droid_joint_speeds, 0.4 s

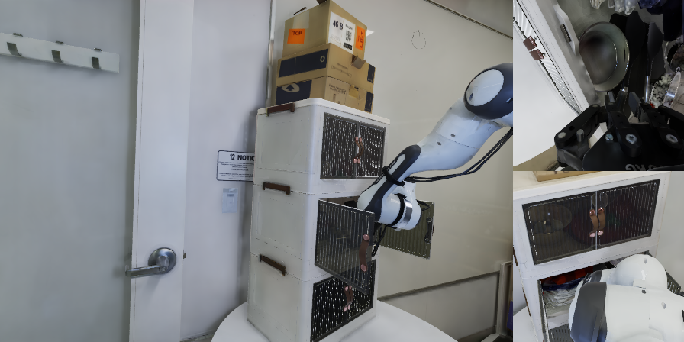R joints -33 53 11 -96 8 184 73, 726 -323 325, 55 -15 -82, 76 -30 57, 28. Camera 152 570 628, 82 -57 -4, -57 -82 5

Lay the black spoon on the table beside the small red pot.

[0.10, 0.05, -0.12, 0.21, 0.22, -0.30, 0.37, 0.68]
